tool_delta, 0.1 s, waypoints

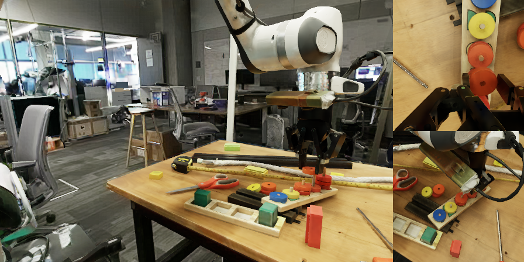R 262 216 549, -4 99 -9, -52 5 85, 35. Camera 298, -1 22 98, 100 3 0

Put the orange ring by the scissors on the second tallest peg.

R493502500496500497465
